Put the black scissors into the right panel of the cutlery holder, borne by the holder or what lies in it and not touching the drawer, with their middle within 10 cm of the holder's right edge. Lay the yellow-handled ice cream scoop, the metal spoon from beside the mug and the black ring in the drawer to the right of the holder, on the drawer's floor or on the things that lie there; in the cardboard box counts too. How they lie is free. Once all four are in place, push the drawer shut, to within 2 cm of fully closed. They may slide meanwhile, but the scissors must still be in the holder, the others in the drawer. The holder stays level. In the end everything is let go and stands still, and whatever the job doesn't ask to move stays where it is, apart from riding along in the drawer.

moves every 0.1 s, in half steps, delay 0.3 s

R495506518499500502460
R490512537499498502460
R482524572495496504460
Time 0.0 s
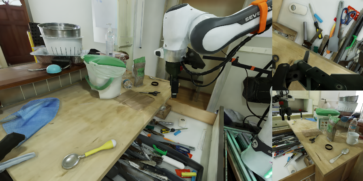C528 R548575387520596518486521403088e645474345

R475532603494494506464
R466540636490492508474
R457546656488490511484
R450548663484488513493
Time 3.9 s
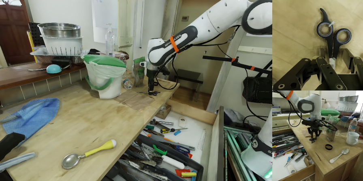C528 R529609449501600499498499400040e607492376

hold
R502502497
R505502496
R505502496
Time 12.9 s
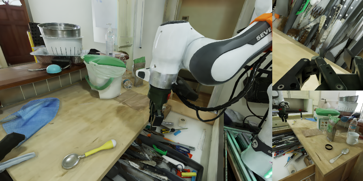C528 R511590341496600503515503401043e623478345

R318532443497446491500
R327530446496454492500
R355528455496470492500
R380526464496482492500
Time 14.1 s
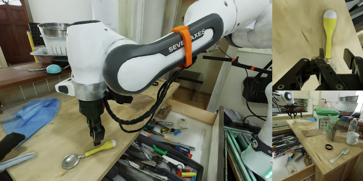C528 R470593328499600502552502414043e587502346

R495506497
hold
hold
R503494499
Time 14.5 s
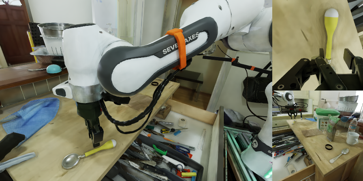C528 R468596328501600501554501416043e585504346

R504496501
R504498501
R504500501
R506500499
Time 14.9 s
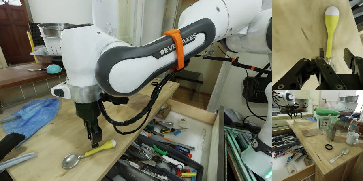C528 R468595328501600501554500416043e584504346

R506500499
R506500499
R504500501
R504500501
R502522501500502500500
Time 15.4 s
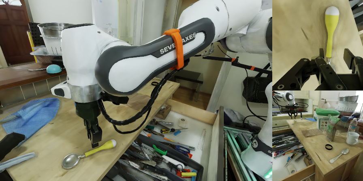C528 R468595327501600500554500416043e584504346

R500542500
R496562499502504501500
R488576500
R484572502501506506500
R483562503501506506500
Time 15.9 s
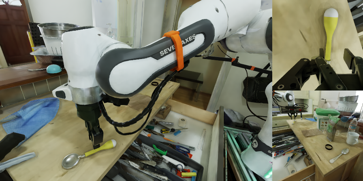C528 R470598327502600500554499416043e584505346

R484540506502506504500
R484520506504504505500
R484510506504504505500
R482504505503504507500
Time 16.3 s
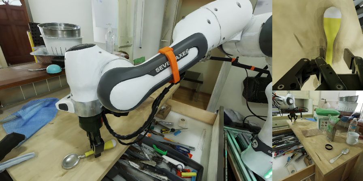C528 R470608327503600499553497416043e582507347

R482504505504504505500
R485504505504504505500
R487506506504504505500
R488506504504502505500
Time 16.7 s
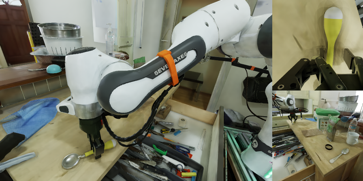C528 R469608327502600499553498415043e582508347

R492506502
R498504499
hold
hold
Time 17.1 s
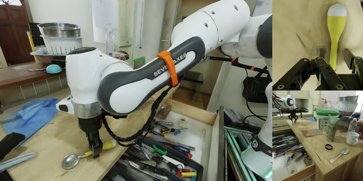C528 R467609328500600500552500415043e582508347

hold
hold
hold
hold
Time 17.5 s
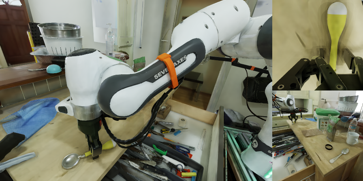C528 R467609327500600500552500415043e581508346

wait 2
R502498501500500500460
R502498501500500500460
R502498501500500500461
R502498501500500500471
R502498501500500500480
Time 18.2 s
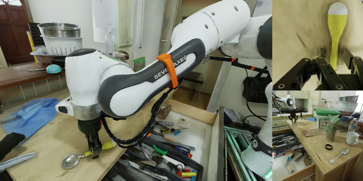C528 R467609327500600500552500415025e581508346

R502498501500500500486
R502498501500500500486
R502498501500500500486
hold
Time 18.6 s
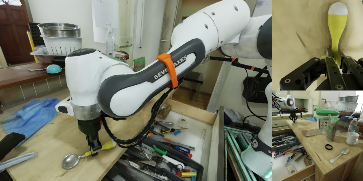C528 R468608328500600501552501415014e582508346

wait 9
R500480500
R500458500
R523426513
R548404525
R597418549499502494490
R637444568497504493490
R668472579496504492490
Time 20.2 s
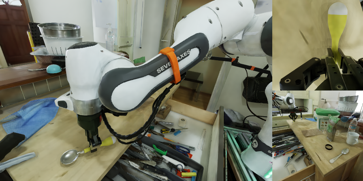C528 R468601329498600502551503414014e586503347

R680490582495504497490
R684498580496506499490
R684498577496506499490
R682494576497508501490
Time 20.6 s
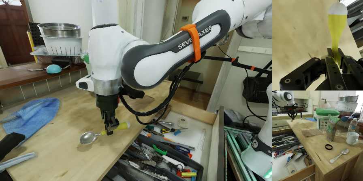C528 R485594342500600502548502412014e599491349

R678492576496508502490
R672490577498508503490
R668488579497508505490
R664486579497508505490
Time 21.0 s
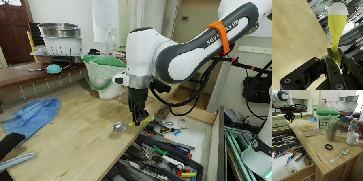C528 R511596356502600502543501410014e618480349

R659486578497508505490
R655486578497506505490
R653486577498504506490
R649494576497504508490
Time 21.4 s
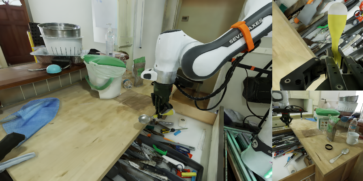C528 R540596372503600501537500407014e640475345

R646502577497502508490
R640524578498500506490
R635542579501496506490
R621572575501496506490
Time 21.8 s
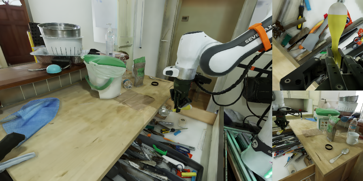C528 R561597383503600500533499406014e654474341

R608594569502494504490
R583622559502494504490
R563642551
R537662541
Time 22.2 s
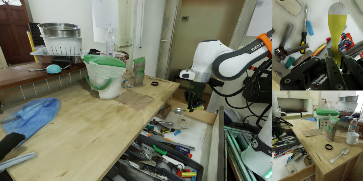C528 R582607394501600500532499405014e660475340

R522676539499496494490
R509672534500496493490
R498666532498496492490
R487638530500494493490
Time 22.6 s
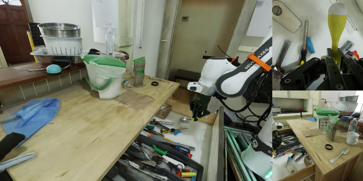C528 R591627397497600501533502405014e649475349

R480614527500494493490
R475588527498496496490
R476568525
R475546524
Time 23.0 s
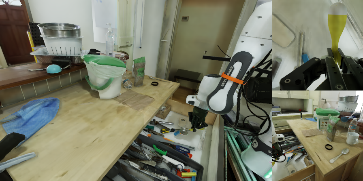C528 R594646398500600501533501406014e626480365

R476530522
R475520520
R476514518
R479512517
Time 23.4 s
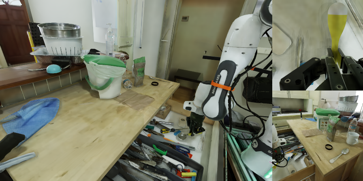C528 R594653399501600500533500406014e618485373

R483512515
R489510510
R495508504
hold
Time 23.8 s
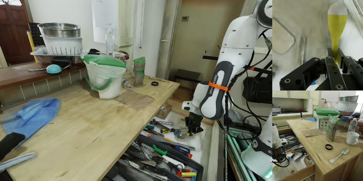C528 R592654401500600500534500406014e616487375

hold
R502496497
R501496498
R501496498
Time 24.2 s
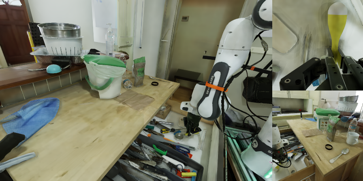C528 R591655401500600500534500406014e615488376

R501496498
R501496498
R501496498
R501496498
R501496498
R501494498500500500528
R501494498500500500528
R501472498500500500528
R502450497500500500518
R505408496500500500509
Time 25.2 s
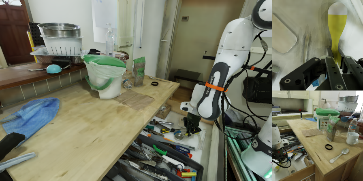C528 R591655401500600500534500406024e616487375

R503372495
R499336494
R494312491
R491302503
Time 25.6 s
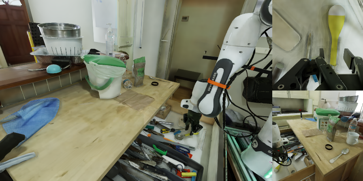C528 R591648403501600500535500406042e624482368

R488302518
R475318548
R466334578
R453368612
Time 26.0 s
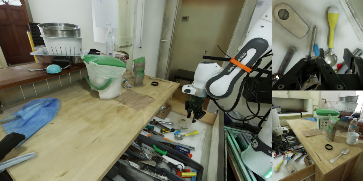C528 R589621405501600499536499407042e647475352

R442400636
R430440658500500493500
R418470669497500491500
R410502678495498489500
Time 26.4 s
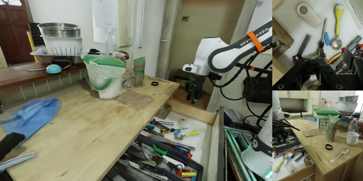C528 R583597417496600502534503406042e659475345

R405522684496498488500
R404532690497498486500
R403536692499498487500
R403534695499498487500
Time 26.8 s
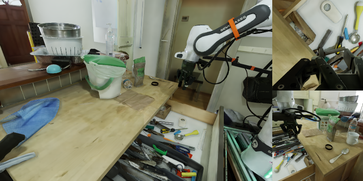C528 R571589442495600501534503406042e644476357

R405534696498498489500
R412532689499498490500
R416534682499498490500
R429534652499498490500
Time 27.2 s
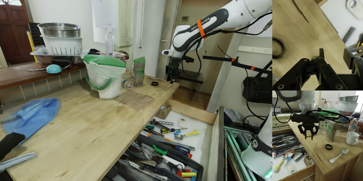C528 R558590466496600501534502406042e623483371

R438534624498498492500
R454532585500498493500
R469526554499500494500
R479522532
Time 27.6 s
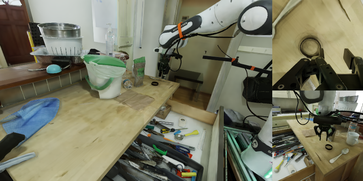C528 R550592484498600501534501406042e612493382

R487518520
R490518515
R494520513
R494520513
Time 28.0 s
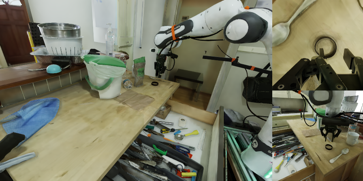C528 R547592489498600501534501406042e607499388

R496516509
R496508507
hold
R500494500
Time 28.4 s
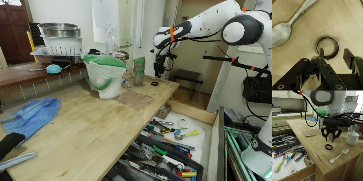C528 R547595490500600500534500406042e606501389

R502492497
R502494497
R503498495
R503498495
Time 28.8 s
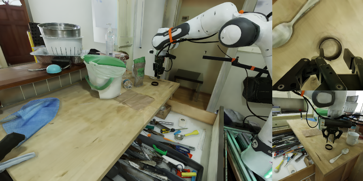C528 R546595491500600500535500406042e605503390

R503498495
R502498494
R503498495
R503498495
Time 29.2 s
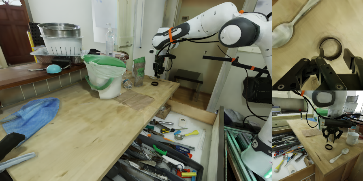C528 R546595491500600500534500406042e606503390

R497512493500498500536
R492526490500498500536
R486548488500498500533
R483568493503500499524
R484570502503500499515
R487570508504500501505
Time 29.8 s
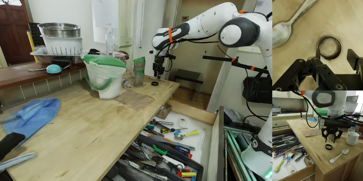C528 R545598489500600499535498406068e605503390

R490558512
R493548514
R493532514
R493522514
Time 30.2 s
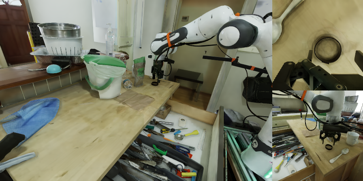C528 R544605488501600498535498406078e604504390

R494516513
R494514513
R494514513
R494514513
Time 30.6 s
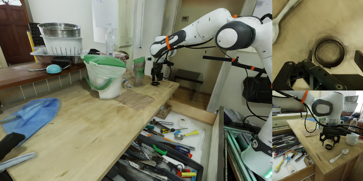C528 R544608488501600498534498406078e603506391

R495512511
R497510508
R498506503
R499500502
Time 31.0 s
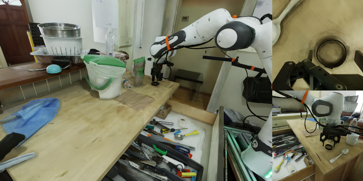C528 R544609489500600500534500406078e603506391

hold
R499496502
hold
hold
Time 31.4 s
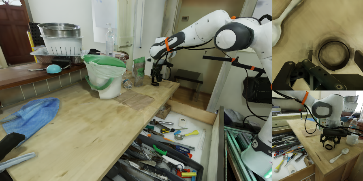C528 R543610490500600501534501406078e603507391

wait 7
R501500498498500499460
R501500498498500499460
R501500498498500499460
R503500499498500499460
R503500499498500499460
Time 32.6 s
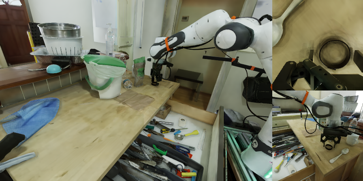C528 R543609490500600501535501406060e603507391

R501502498498500499460
R500502500500500500460
hold
hold
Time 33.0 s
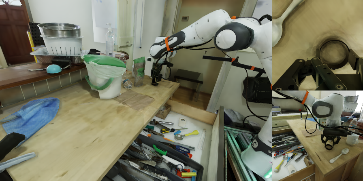C528 R544609489500600500535500406054e603507392

R500480500
R500458500
R513424480500502500490
R529396457500506500490
R561406411501514498490
R591428368502522497490
